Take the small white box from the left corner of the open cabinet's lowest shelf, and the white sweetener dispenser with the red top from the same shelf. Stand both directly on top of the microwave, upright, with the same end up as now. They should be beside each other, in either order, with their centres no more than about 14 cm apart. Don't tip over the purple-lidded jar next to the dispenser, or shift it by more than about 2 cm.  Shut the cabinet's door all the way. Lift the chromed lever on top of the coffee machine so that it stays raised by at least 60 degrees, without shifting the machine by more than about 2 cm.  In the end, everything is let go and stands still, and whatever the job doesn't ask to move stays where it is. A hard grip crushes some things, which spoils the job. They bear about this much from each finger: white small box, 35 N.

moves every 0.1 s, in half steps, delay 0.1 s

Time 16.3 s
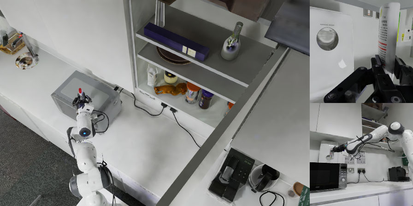C558 R373869504474518595404502473023e417845345

R477518557506500506490
R483518547506500506490
R488518539506500504490
R492520531506502504490
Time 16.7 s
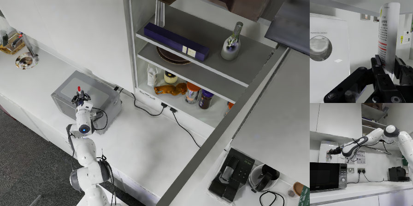C558 R370876511473518595404501473023e415849354

R493516522506502504490
R497514516506502504490
R501508512506502504490
R505506510506502504490
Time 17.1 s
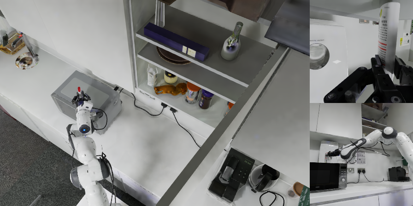C558 R368880513473517595404501472023e414851357

R505498510506502504490
R504498508506502504490
R504504506504502504490
R504510506
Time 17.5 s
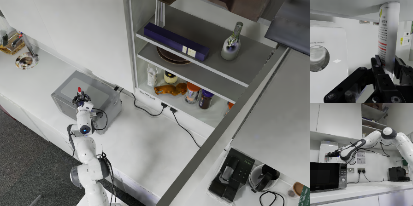C558 R368881513473515595404501473023e414852358

R504510506
R504510506
R504510506
R504510506
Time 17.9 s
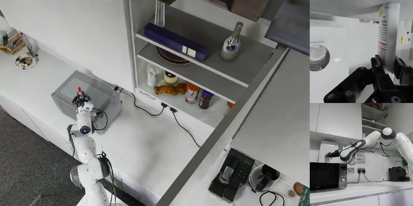C558 R368881513473514595404501473023e413853358

R504510506
R504508504
R504510504
R504510502
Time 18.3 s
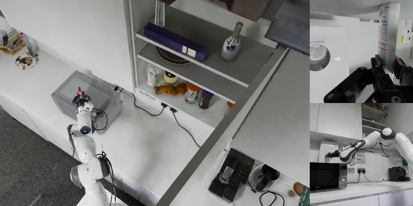C558 R368881514473513595404501473023e413853359

R502510502
R502510502498500500535
R502508502498500500535
R502508502498500500535
R502498500500500500525
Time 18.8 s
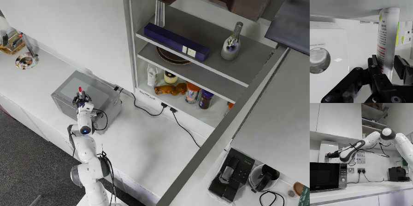C558 R368883514473515595404500473042e413853360

R502488498502500500516
R502488498502500500507
R502488498
R502488498
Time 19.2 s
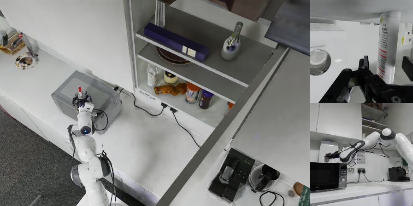C558 R369883514474515595404500473058e414854360

R500490496
R500490496
R500494496
R500494496
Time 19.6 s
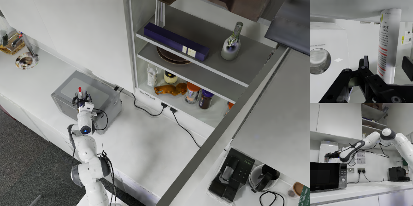C558 R369882515474514595404500473058e414854360

R500496496
R507494476
R513492453
R520484429
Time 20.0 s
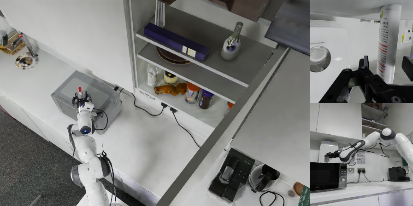C558 R369881513474513596404500473058e414852358

R524478408
R524478406494500498500
R529458392492500498500
R533440380490500501500
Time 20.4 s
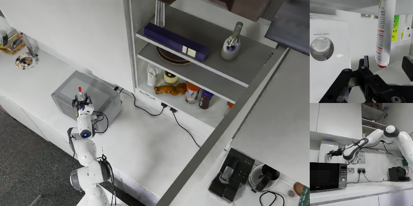C558 R372873502474511596404502474058e416846346

R540426373488500501500
R548420367486502499500
R566420374486508499500
R581422383486514501500
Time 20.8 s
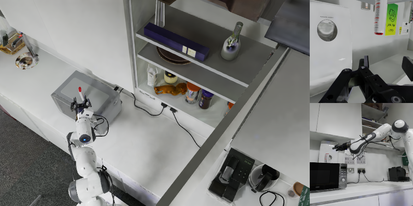C558 R377859488474512596403502474058e419841330

R596426400486520501500
R609430415486526503500
R618432431488530503500
R623434442490532503500
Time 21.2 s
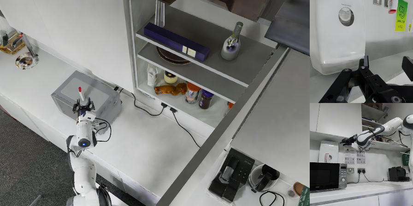C558 R391844476485515598401502484058e419839310

R625434448490532503500
R625432454490534505500
R626426456492534506500
R624418458494532506500
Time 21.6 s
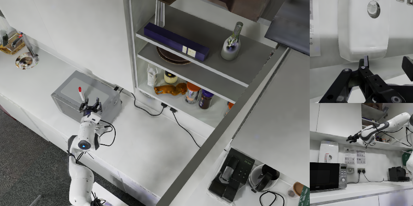C558 R410832469501518598400503501058e413840299

R622416462495530508500
R622414464495528508500
R624412466495528508500
R628410466497526508500
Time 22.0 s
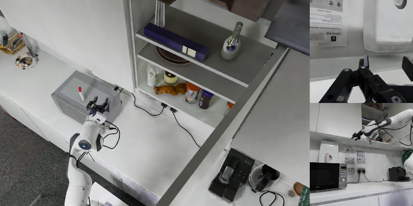C558 R427819462515519597401503515058e409842294

R630408466497524508500
R632408468496522506500
R632408468496520504500
R632408470496520502500
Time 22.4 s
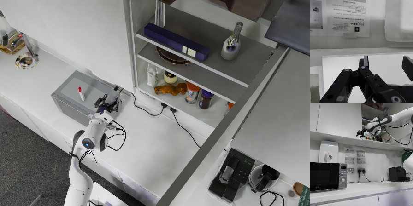C558 R445805456525519595403501525058e409842294

R633408474496518502500
R635410480496516502500
R637408482496514502500
R639408483496514502500
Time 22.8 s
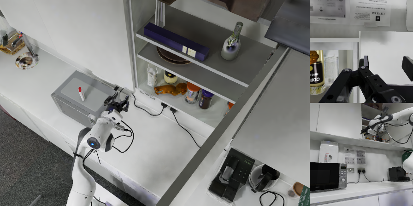C558 R465789448534519592406501534058e412841297

R635410486496514502500
R630412488496512502500
R610428493498510502500
R594440498498508502500
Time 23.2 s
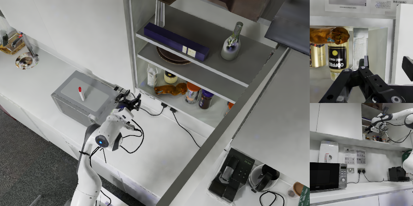C558 R480778444539519590408501539058e416839302

R563464508498504504500
R541482514
R527494514
R523500511
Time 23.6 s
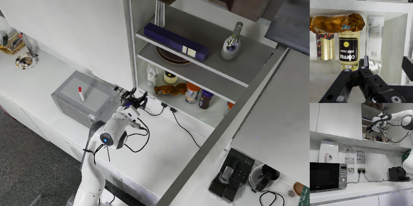C558 R485773443540519590409501541058e419839306

R521502509
R520502507
R518502507
R512500505
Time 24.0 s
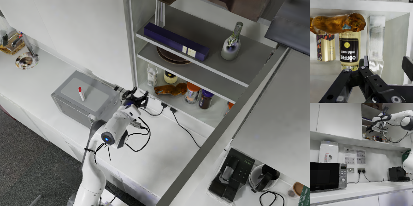C558 R487774444540520589409500541058e420838307

R506500504
hold
hold
R496500498
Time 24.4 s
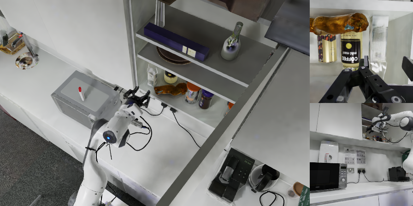C558 R488773445540521589409500541058e421838309

R496502498
R496502498
R496502498
R496502498
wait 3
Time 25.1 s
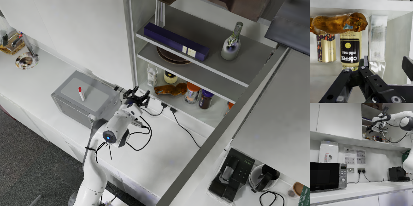C558 R488773445540521589409500541058e421838308

hold
hold
hold
hold
hold
R500504500
R500504500
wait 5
R511502517500498500500
R520504535500494500500
R534504558500490498500
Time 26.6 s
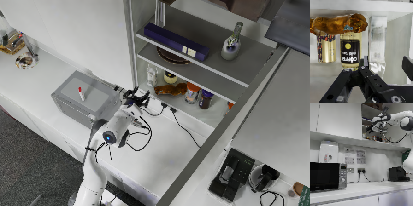C558 R489775446539522590408500540058e422838310

R543502578500488498500
R546492589502490498500
R544486593504492498500
R533480574504494498500
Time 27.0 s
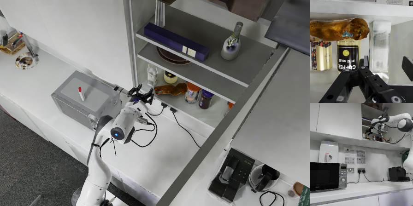C558 R494778455534523591406500535058e426838316

R526476567504496498500
R522474557
R519476553
R519480547
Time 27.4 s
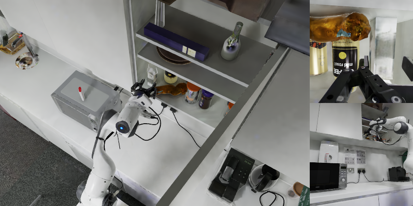C558 R496777462534522591406500535058e430839324

R519482543
R516484537
R516484533
R516484531
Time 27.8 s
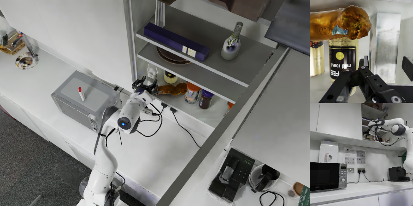C558 R497777466534522592406501534058e432840328

R514486531
R514486531
R514488525
R511488519
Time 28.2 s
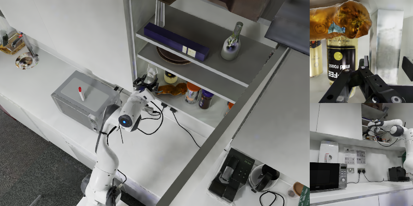C558 R498777469534522592406501534058e433841331

R511488513
R509488511
R509488509
R509490509
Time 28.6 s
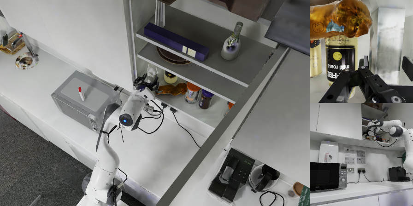C558 R499776469533522592406501534058e434841333

R506492506
R504494504
hold
hold
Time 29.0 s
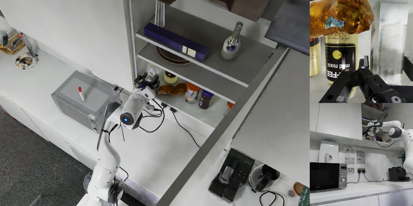C558 R500775471533521592406501534058e435842335

hold
R500502496
R500502496
R500504496
R500504496
R500504496
R500504496
R500504498
R500504498
R500504498
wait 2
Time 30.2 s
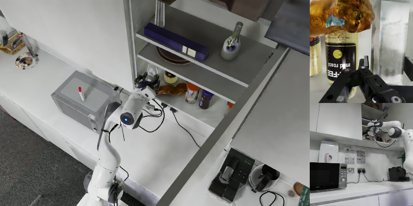C558 R500775470533521592406500534058e435842335

R498500496
R498498498
R498498498
hold
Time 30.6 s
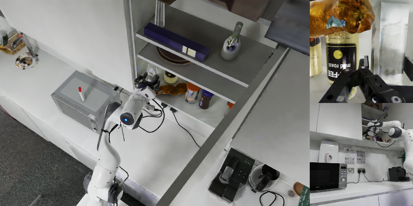C558 R500775470533521592406500534058e435842335

hold
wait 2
R498500502500498500465
R498500502500498500465
R498500502500498500469
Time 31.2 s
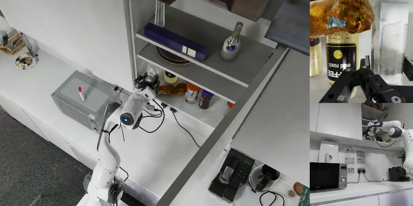C558 R500775470533521592406500534045e435842335

R500500500500500498479
R500500500500500498479
R500500500500500498479
hold
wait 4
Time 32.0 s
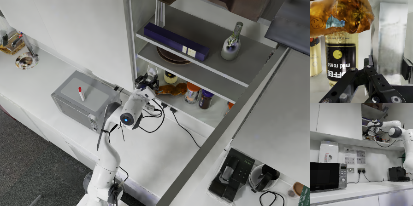C558 R499775470533521592406500534045e435842334

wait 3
R496482492
R491466485
R475466459
R460470438
R451482423
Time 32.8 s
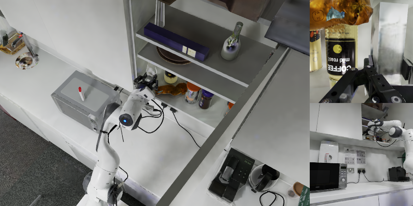C558 R497771467533519592406501533045e433841331

R444496411
R444506407
R444510405
R442518409
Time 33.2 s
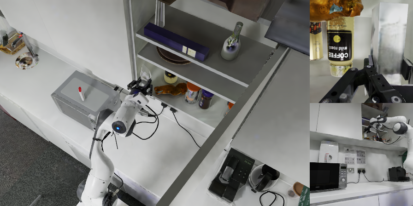C558 R489768455532519593405502532045e428839320

R441522413498502504490
R441526417
R438540442500500504490
R436554466500498504490
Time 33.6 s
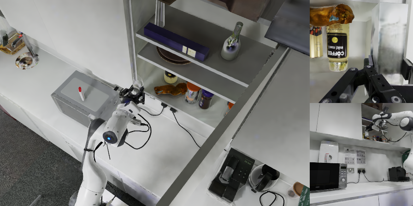C558 R479771443531521593405502531045e421839307

R439562486500496504490
R442566508502496504490
R447566521504494506490
R448564529504494506490
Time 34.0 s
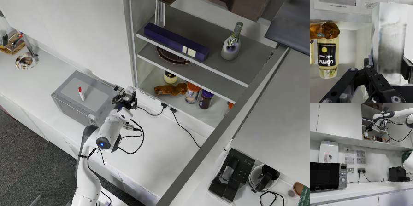C558 R468781444527522594404503527045e416840298

R448562533504492506490
R446558533504492506490
R446554533504492506490
R446552531504490506490
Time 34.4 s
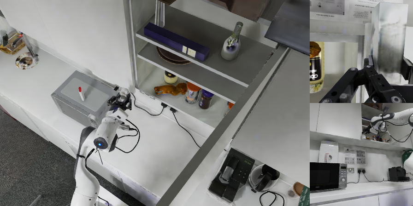C558 R460793450523523595403504523045e415841295

R444550532506490508490
R444550534506490508490
R444550534506490508490
R444550536504490508490
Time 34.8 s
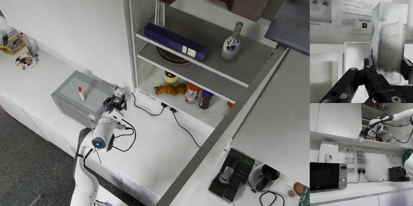C558 R450805456518523596402504517045e414841294

R444548536504490508490
R444546536504490508490
R444546540506490508490
R444546541506490508490
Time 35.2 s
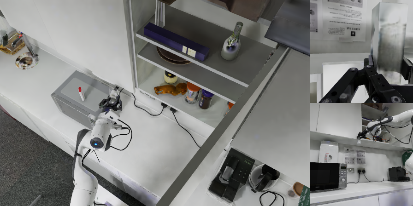C558 R442814460513523596401503513045e414841294

R445546545506490508490
R443546550504490506490
R443544552504490506490
R443544552504490508490
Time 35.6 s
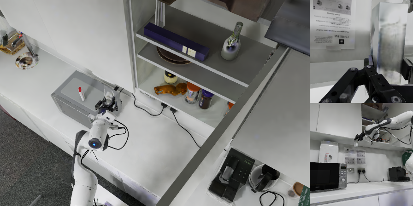C558 R432826466508523597400504507045e415840296

R443542552504490508490
R443542554504490508490
R443542556506490508490
R441542558506488508490
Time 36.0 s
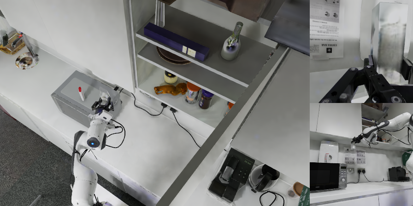C558 R424835471504523597400504503045e416840300

R441544558504488508490
R444544564504490506490
R448542567504490506490
R450540571504492506490
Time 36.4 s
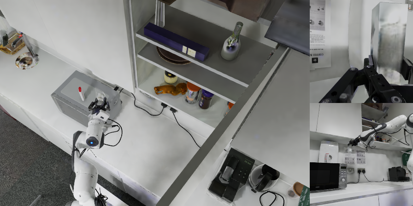C558 R415845477499523597400502498045e418839307

R451538577504492506490
R451536583504492504490
R451530589504490504490
R456526597506492504490
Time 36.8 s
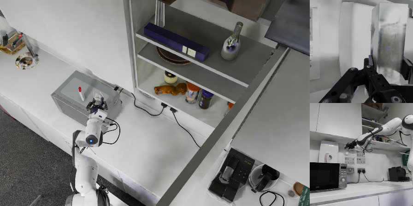C558 R408856485494524597400502494045e419839318

R458522605506492504490
R461522609506492504490
R463522612506494506490
R465520614506494506490
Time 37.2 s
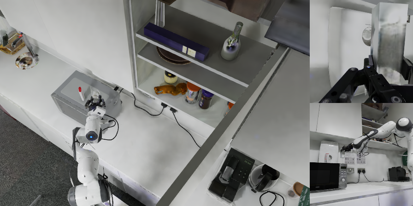C558 R402864496491524597401502490045e420840330

R463520616506494506490
R461524615506494506490
R463526612506494506490
R466526604506496506490
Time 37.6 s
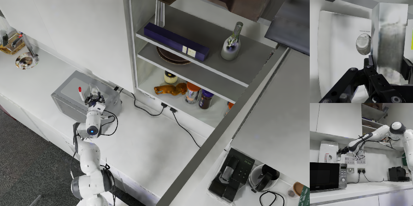C558 R398870506488524596401502487045e421843342

R475514588508496503490
R480514571508498503490
R483514557506498504490
R485514549506498504490
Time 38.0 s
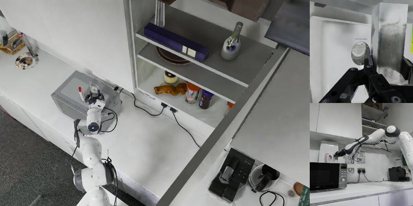C558 R396877514487524596401501486045e421847351

R486506541506498502490
R488502535506498502490
R492500533506498502490
R492500529506498502490
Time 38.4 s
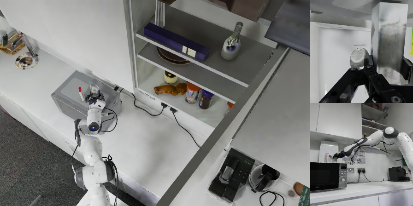C558 R395881515486524596401501486045e421849354

R494502528506498502490
R496504528506500502490
R498508526
R496508526
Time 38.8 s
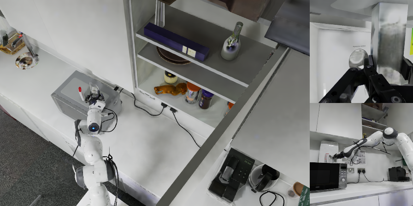C558 R395881516486522597401501486045e421850355

R495508524
R495508524
R493508524
R493508524
R493508524
R495508524
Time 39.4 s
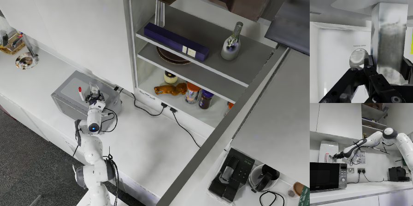C558 R394881517486521597401501486044e421851357

R495508520
R497508512
R497508508
R498508504
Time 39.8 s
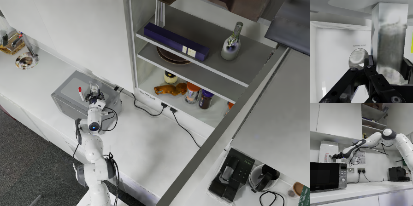C558 R394881519486520597401501486044e421852358

R498508500
R500508498
R500508498
R500508498
R500508498496500502530
